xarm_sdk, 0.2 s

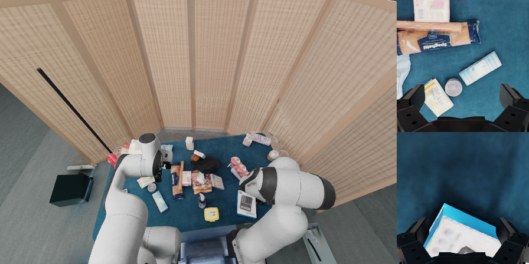R 254 -355 25, -11 4 -99, -96 -27 9, 77. L 328 248 316, -3 0 -100, -100 0 3, 85. Camera -69 52 1166, 63 -3 -77, -4 -100 0
right.set_servo_cartesian([253.5, -355.0, 25.4, 174.6, 4.1, -74.7])
right.set_gripper_position(770)
left.set_servo_cartesian([328.5, 248.1, 315.7, 178.6, 0.1, -89.9])
left.set_gripper_position(849)

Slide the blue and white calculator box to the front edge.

right.set_servo_cartesian([248.7, -341.3, 26.1, 172.7, 5.1, -75.3])
right.set_gripper_position(769)
